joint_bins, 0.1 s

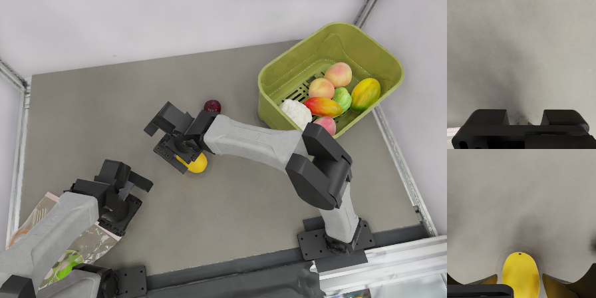R joints 50 119 92 -37 2 4, 297 45 51, 30 30 -90, 71 -70 0, 74. L joints -21 76 35 -49 0 16, 131 266 16, -1 0 -100, -62 -79 0, 12. Camera -10 10 826, 37 -8 -92, -19 -98 1

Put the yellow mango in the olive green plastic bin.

128 128 128 128 128 128 255 128 128 128 128 128 128 0
